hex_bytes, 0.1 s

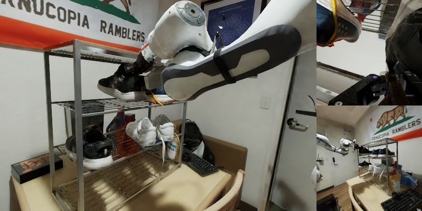R -94 -12 634, -45 38 81, -79 25 -56, 7. Camera 541, 1 16 99, 100 -6 0

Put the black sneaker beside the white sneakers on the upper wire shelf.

7FE80182F7EB8007F6FF0
